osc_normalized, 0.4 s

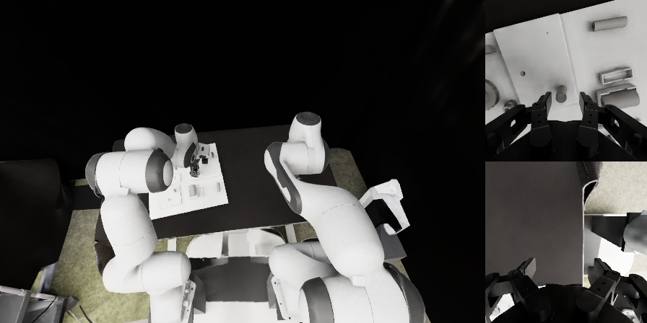R 323 -249 309, -2 0 -100, -100 0 2, 85. L 530 167 61, -1 0 -100, -100 6 1, 42. Camera -175 -33 1194, 55 -3 -83, -6 -100 -1

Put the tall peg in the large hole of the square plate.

[0.000, 0.000, 0.000, 0.000, 0.000, 0.000, -1.00, 0.000, -0.003, -0.001, 0.000, 0.000, 0.000, 0.00]
